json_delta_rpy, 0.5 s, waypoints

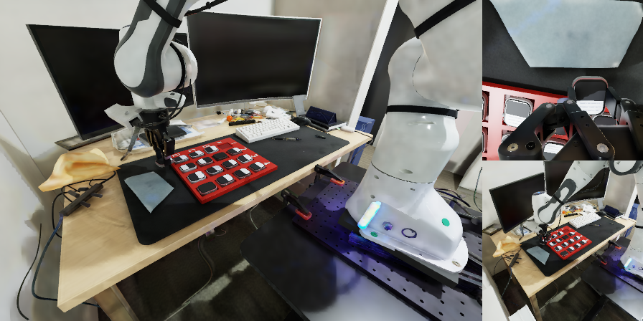R 536 293 61, 1 3 -100, 100 6 1, 41. Camera -3 475 368, 61 -60 -52, -70 -72 1

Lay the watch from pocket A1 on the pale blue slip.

{"arm": {"position": {"x": 6.6, "y": 60.2, "z": -18.5}, "rotation": {"roll": -1.8, "pitch": 0.6, "yaw": 1.4}, "grip": 0.32}}
